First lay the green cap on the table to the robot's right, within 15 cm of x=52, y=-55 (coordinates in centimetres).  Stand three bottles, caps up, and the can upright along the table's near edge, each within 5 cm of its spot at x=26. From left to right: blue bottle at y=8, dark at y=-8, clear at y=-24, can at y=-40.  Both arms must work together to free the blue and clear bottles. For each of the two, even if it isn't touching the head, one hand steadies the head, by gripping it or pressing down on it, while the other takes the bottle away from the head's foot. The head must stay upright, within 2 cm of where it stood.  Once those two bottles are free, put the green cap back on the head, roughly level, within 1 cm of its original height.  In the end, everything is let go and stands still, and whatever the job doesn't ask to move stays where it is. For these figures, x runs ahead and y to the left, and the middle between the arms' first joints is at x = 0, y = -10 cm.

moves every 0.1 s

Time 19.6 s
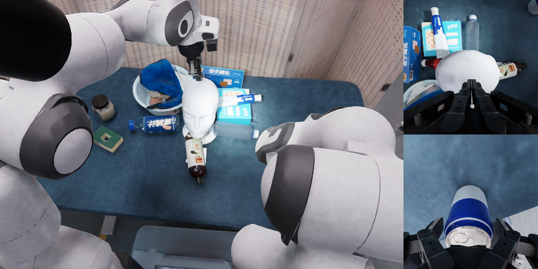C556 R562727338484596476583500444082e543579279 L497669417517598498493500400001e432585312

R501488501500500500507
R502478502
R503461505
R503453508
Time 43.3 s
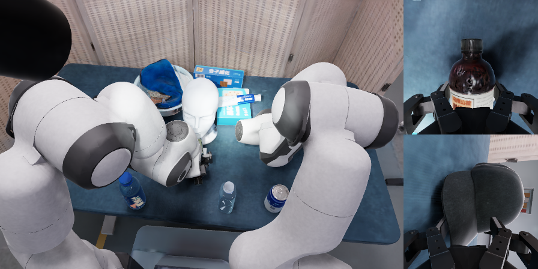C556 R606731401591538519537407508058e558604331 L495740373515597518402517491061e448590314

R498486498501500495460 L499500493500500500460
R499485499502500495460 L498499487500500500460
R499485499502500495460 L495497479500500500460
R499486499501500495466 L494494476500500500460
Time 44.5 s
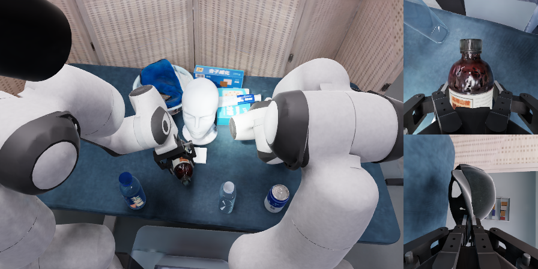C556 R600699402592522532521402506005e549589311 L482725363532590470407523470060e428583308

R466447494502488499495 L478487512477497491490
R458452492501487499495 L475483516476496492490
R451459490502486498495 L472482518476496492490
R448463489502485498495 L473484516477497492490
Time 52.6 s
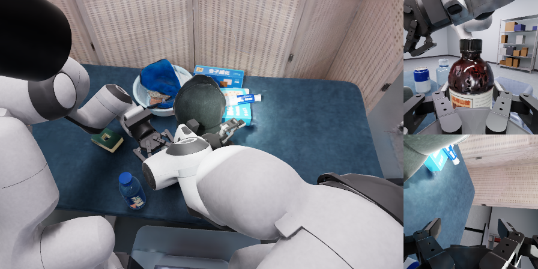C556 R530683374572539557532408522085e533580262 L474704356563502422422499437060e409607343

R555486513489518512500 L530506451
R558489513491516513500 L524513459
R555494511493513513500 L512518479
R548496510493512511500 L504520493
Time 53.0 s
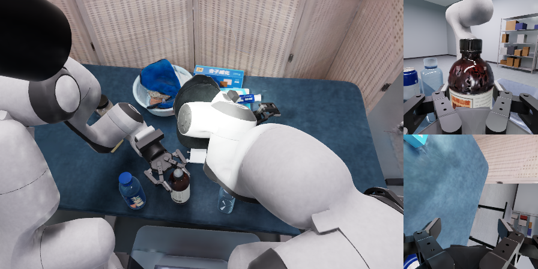C556 R553679379574558534554419523085e536580261 L482709342564503423423499436060e413603341

R532496507495508508500 L499517503
R521498505496506505500 L498514501
R508501502498502502500 L499507499
R503501500 L500503499
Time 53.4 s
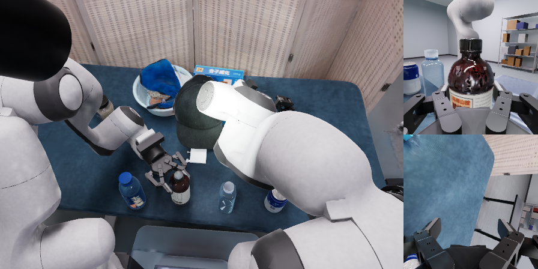C556 R560678381571565527560424523085e538579263 L482714342564502423423499436060e412607344

hold
hold
R502500499
R502500499
hold
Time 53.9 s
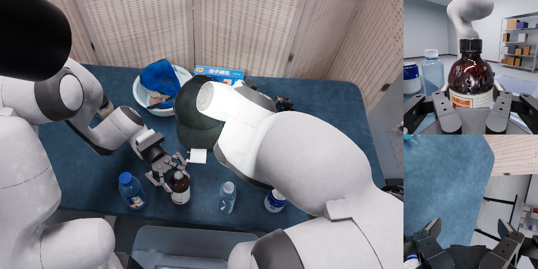C556 R561678381571564527560424523085e538579263 L482714342564503423423499436060e413607344

hold
hold
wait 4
L500500500500500500525
L500500500500500500525
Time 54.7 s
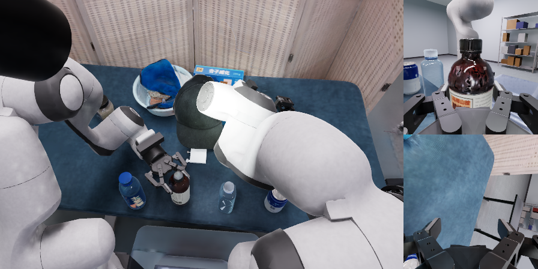C556 R561678381572564527560423523085e538579263 L482714342564503423423499436063e413607344

L500499500500500500525
L500501501500500500518
L499492502500500500509
L497482504
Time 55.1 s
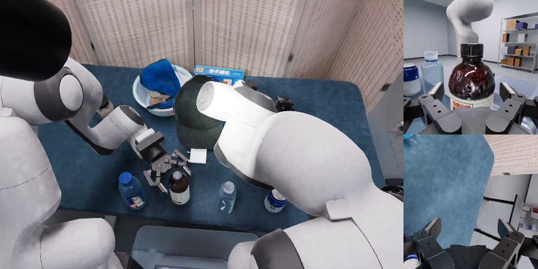C556 R561678381572564527560423523085e538579263 L482712342564502423423499436085e413605342

L492464509
L489454512
L486455516
L484463518
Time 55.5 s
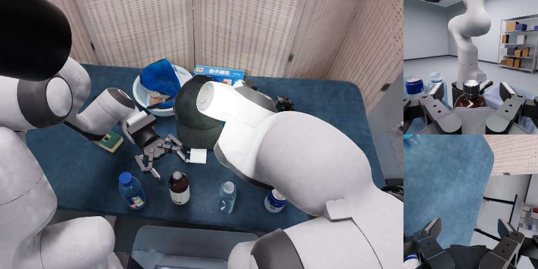C556 R561678381572564527560423523085e538579263 L477694348564503423423499436085e413597333

L487476516
L490484511
L496494504
L498499501
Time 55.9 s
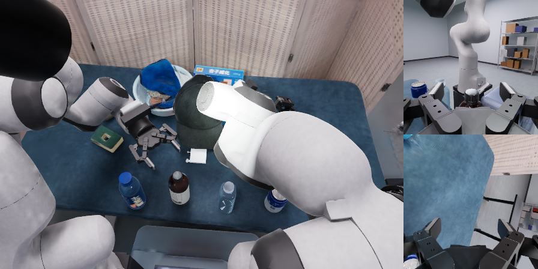C556 R561678381572564527560423523085e538579263 L474688352564502423423499436085e412595331

hold
hold
hold
hold
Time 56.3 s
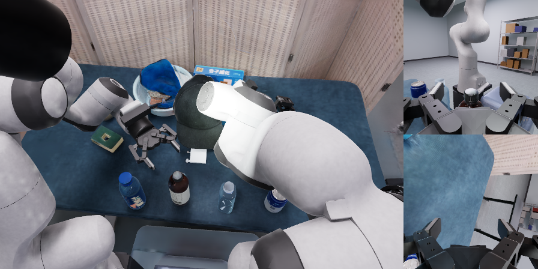C556 R561678381572564527560423523085e538579263 L474689352564502423423499436085e412595331

hold
hold
hold
hold
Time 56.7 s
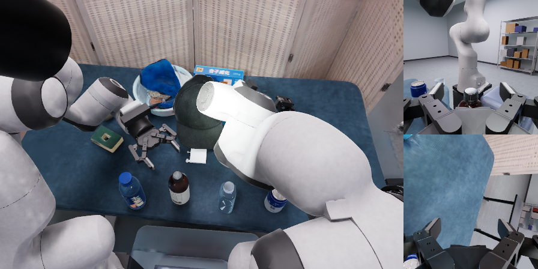C556 R561678381572564527560423523085e538579263 L474689352564502423423499436085e412595331

hold
hold
hold
hold
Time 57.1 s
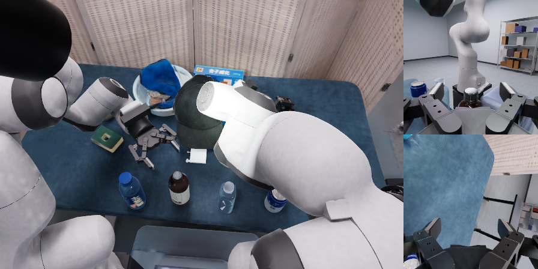C556 R561678381572564527560423523085e538579263 L474689352564502423423499436085e412595331

done
